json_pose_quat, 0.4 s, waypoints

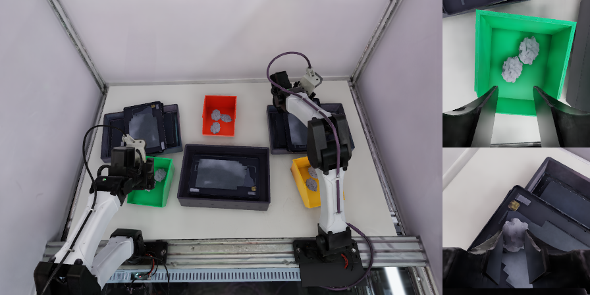R 544 -302 89, 50 -71 -49, -83 -56 -3, 30. L 225 289 94, 60 -3 -80, -3 -100 1, 51. Camera -174 -1 953, 52 3 -85, -1 -100 -3
{"right": {"position": [0.544, -0.302, 0.089], "rotation": [0.227, 0.759, -0.409, 0.452], "gripper": 0.030}, "left": {"position": [0.225, 0.289, 0.094], "rotation": [0.010, 0.949, -0.014, 0.316], "gripper": 0.051}}

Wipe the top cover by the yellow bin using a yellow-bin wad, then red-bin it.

{"right": {"position": [0.479, -0.302, 0.087], "rotation": [0.234, 0.771, -0.396, 0.440], "gripper": 0.012}, "left": {"position": [0.230, 0.293, 0.094], "rotation": [0.001, 0.948, -0.005, 0.318], "gripper": 0.052}}
